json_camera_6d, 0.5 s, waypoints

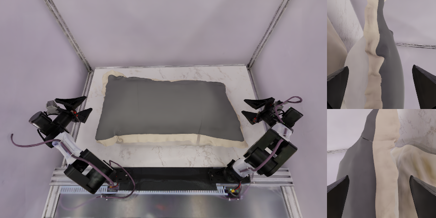R 425 -13 901, -43 -63 65, 18 65 74, 85. L -370 -23 836, 37 -74 56, 2 -60 -80, 85. Camera 977, -4 -49 -87
{"right": {"position": [0.425, -0.013, 0.901], "rotation": [0.888, -0.430, 0.165, 0.176, 0.649, 0.740], "gripper": 0.085}, "left": {"position": [-0.370, -0.023, 0.836], "rotation": [-0.929, -0.308, 0.204, 0.022, -0.598, -0.801], "gripper": 0.085}}

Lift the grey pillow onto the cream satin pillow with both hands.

{"right": {"position": [0.425, -0.013, 0.901], "rotation": [0.889, -0.428, 0.161, 0.177, 0.647, 0.742], "gripper": 0.086}, "left": {"position": [-0.368, -0.023, 0.834], "rotation": [-0.928, -0.313, 0.203, 0.025, -0.596, -0.803], "gripper": 0.086}}
